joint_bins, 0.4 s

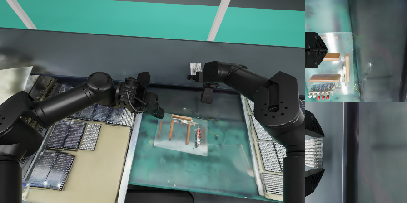R joints -98 -22 140 -46 33 -24 20, 729 -259 45, 62 -5 -79, 7 100 -1, 68. L joints 97 147 93 -87 160 42 56, 455 -37 103, 1 -42 -91, -18 -90 41, 0. Camera 163 -4 740, 50 1 -87, 1 -100 0

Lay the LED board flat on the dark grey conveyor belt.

133 131 127 137 127 127 125 111 128 128 128 128 128 128 128 0
